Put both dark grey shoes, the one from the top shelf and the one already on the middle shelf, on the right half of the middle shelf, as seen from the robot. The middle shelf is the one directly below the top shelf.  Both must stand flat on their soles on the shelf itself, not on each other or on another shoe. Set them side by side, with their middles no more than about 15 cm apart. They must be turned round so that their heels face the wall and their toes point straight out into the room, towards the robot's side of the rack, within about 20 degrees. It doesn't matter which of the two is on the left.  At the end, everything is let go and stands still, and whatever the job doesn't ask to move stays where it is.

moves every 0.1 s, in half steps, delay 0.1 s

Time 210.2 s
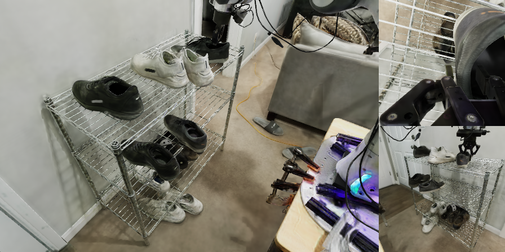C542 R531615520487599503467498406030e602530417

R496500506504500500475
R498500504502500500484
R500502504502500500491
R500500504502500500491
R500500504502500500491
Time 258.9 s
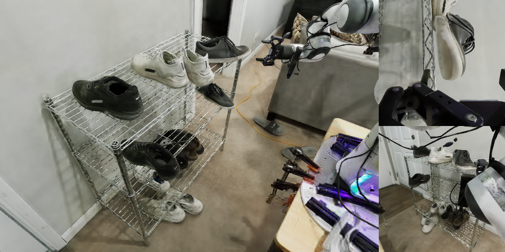C542 R584618520401491488509400501088e644550435

hold
hold
hold
hold
hold
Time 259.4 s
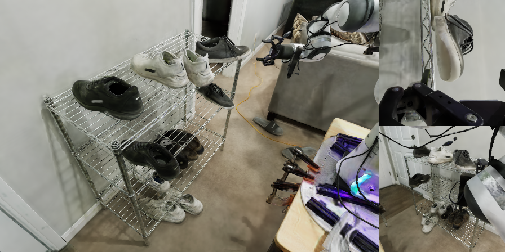C542 R584617519401491488509400502088e644549435

hold
R488502501500500502500
R478502500500500504500
R452504498499498510500
R430504494499498514500
R416506493499498514500
R414512495501498512500
R420514497501500508500
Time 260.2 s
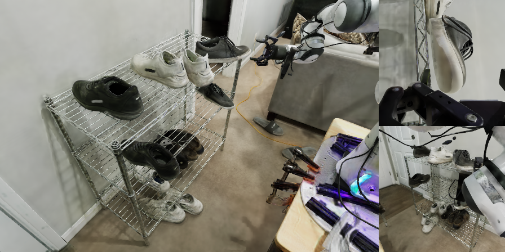C542 R574616518402486487514401503088e641550435

R426512500501502506500
R442510501
R454508502
R475508506
R489506507
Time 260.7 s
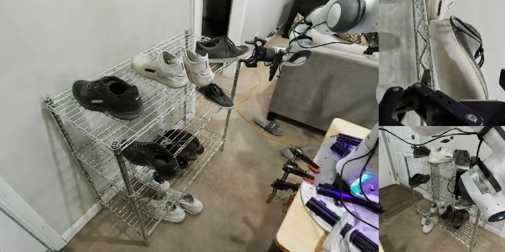C542 R562617516402484486516401504088e636551435

R497504510502504502460
R501504510502504502460
R501504508502502502460
R499504508502502502460
R499500506502502504460
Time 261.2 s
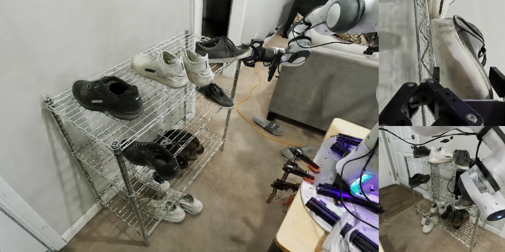C542 R561617516402484487516401504066e635551435

R499500506502502504460
R499500506502500504460
R500498504
R502496504
R502496504
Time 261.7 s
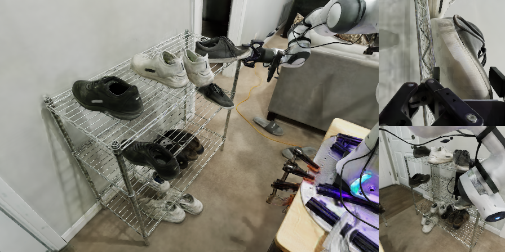C542 R561618516402483488517402503066e636551435

R502496502
R502490500
R504484500
R506466499
R508448499
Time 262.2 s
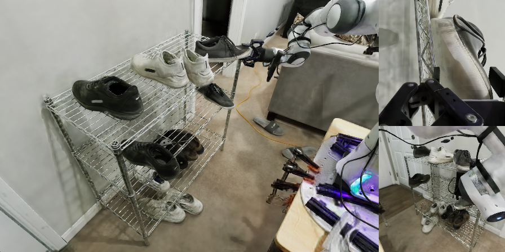C542 R561617517402483488517402502066e636552435

R508442495
R509438493
R507448489
R505460484494498499490
R506472480494498499490
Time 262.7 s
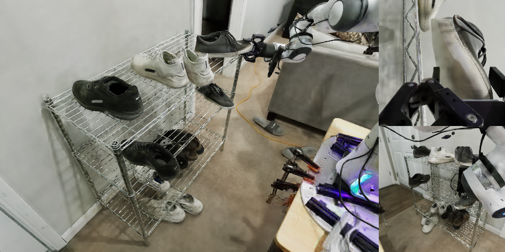C542 R562612520402483488518402499066e637550435

R504478478492498499490
R504480478492498499490
R504480480494498499490
R504480482494498499490
R503486484
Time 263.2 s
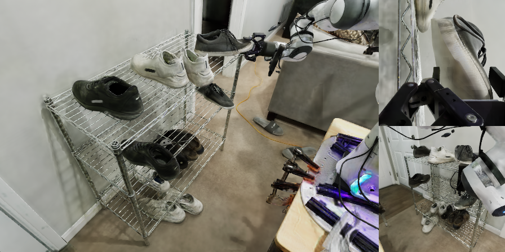C542 R562610519402483488518402500066e637548435

R503496486
R505504490
R504508494
R502508498
R502506502
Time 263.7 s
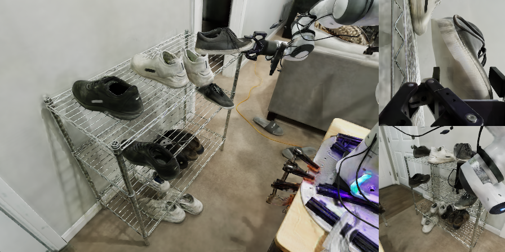C542 R562608517402482488518402503066e637544434

R500504502
R500504502
R500504502
R498502504
R498502504
R498502504
R498504502
R498504502
R498506502
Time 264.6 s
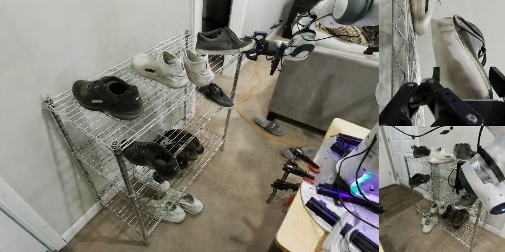C542 R562608517402483487517402503066e637545434

R498506502
R513504493500494500490
R527502484500490500490
R565496465500478500490
R598488452498470500490
R627484442496462500490
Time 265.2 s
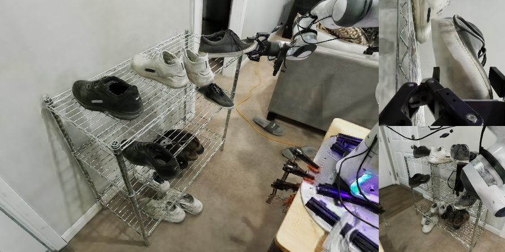C542 R567609513404483480516401503066e638546434

R641482442494460499490
R629500443494462499490
R607516443494466501490
R567552445496474502490
R535578447496482502490
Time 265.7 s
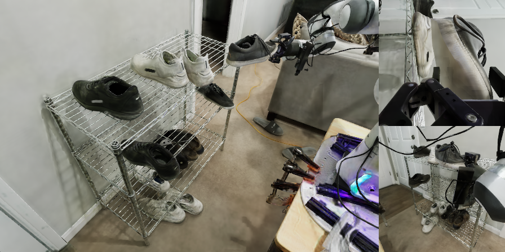C542 R591608500411484457514401508066e647552435

R498610448498490502490
R478628448
R466640447504500504490
R460648450504504502490
R458652452506506501490
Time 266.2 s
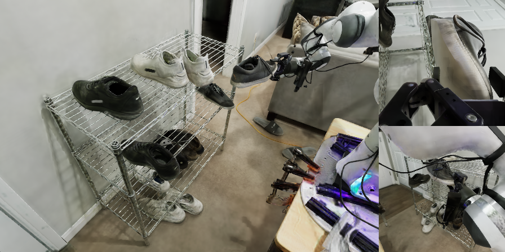C542 R591629489414482452514402512066e647564437

R460650452506506501490
R458644456506510501490e496574496
R455638462506512501490e499572494
R446620473504522500490
R437604483504528502490
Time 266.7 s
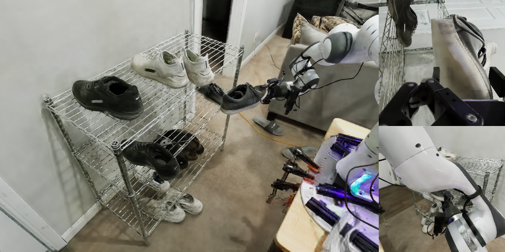C542 R584657479412483455513402511066e643577437

R424584498504542502490
R411566509502554504490
R398550516502564504490
R392540517500570502490
R392532519500572500490
